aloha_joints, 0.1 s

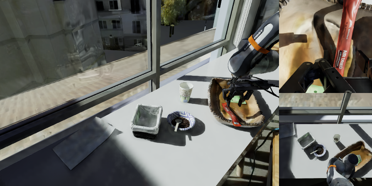R joints 20 7 -58 -151 11 152 14, 313 -262 96, -6 2 -100, 88 47 -4, 52. Camera 318 566 648, 50 -66 -55, -82 -57 -5
[0.353, 0.117, -1.004, -2.644, 0.200, 2.647, 0.248, 0.60]

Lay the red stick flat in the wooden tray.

[0.349, 0.081, -0.990, -2.668, 0.258, 2.622, 0.272, 0.59]
